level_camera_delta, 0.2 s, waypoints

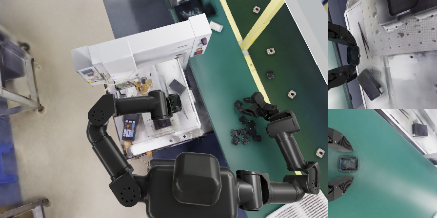R 446 1227 279, -41 82 40, 70 0 72, 55. L 80 1218 283, 36 90 23, -16 -19 97, 46. Camera 1267, -1 98 20, 100 1 0

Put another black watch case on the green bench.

R500500500500500500501 L620501492494507482454
